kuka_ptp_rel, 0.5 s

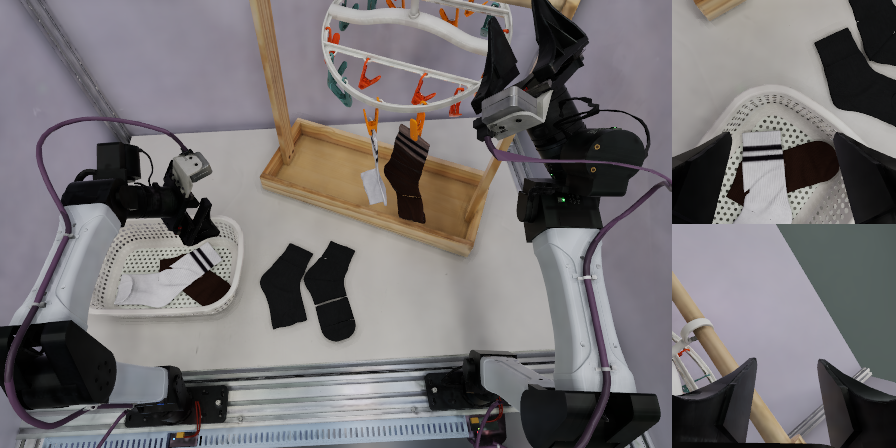R joints -5 66 75 36 -34 -48, 323 -258 607, 62 51 60, -32 -53 79, 51. L joints 2 83 75 -52 39 45, 331 232 202, 42 -62 -67, -82 -58 2, 85. Camera -126 -29 888, 52 -1 -85, -5 -100 -2

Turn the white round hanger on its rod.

R: PTP_REL {A1 -6.72, A2 2.21, A3 0.55, A4 -2.21, A5 -9.87, A6 -3.86}
R: GRIP(52.1)
L: PTP_REL {A1 4.85, A2 4.43, A3 0.45, A4 -2.93, A5 -5.80, A6 5.45}
L: GRIP(85.8)
